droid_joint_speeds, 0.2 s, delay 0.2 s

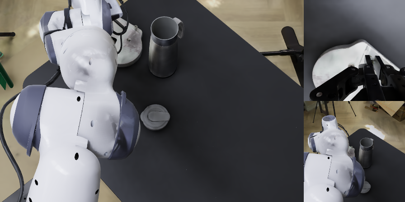R joints 31 56 21 -81 -23 133 29, 485 535 74, 0 0 -100, -51 86 0, 12. Camera 199 -67 1169, 25 29 -92, 76 -65 0

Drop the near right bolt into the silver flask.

[-0.14, -0.39, 0.08, -0.12, 0.15, -0.25, 0.04, 1.00]
